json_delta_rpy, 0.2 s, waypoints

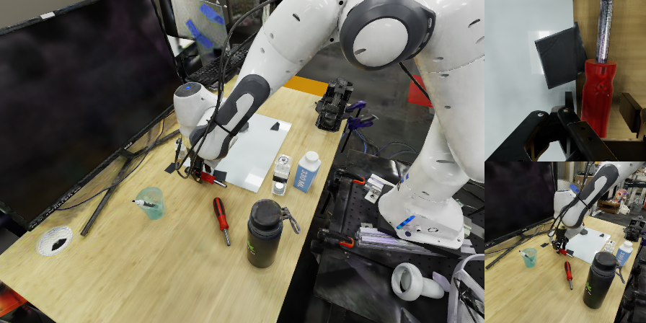R 624 106 20, -1 0 -100, 8 100 0, 50. Camera 270 560 717, 28 -61 -74, -91 -41 0

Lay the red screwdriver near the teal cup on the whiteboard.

{"arm": {"position": {"x": -0.2, "y": 0.2, "z": 0.2}, "grip": 0.11}}
